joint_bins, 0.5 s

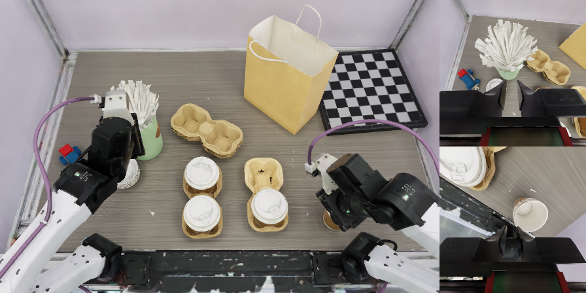R joints 42 41 49 -77 7 2, 93 -245 151, 35 16 -93, 61 -79 10, 24. L joints -27 47 43 -25 -27 -17, 275 238 215, 90 4 -44, 7 -100 5, 26. Camera -176 23 951, 49 0 -87, 0 -100 -1

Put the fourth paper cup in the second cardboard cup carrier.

121 123 122 127 128 124 69 128 128 128 128 128 128 77
